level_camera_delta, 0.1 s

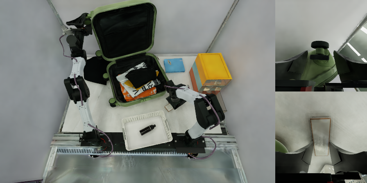R 234 939 417, 32 93 18, 54 -2 -84, 48. L -334 513 816, 13 -46 88, -8 -89 -45, 84. Camera 956, -3 87 49, 100 3 0

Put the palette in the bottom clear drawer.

R500500500500500500457 L500500500500500500501
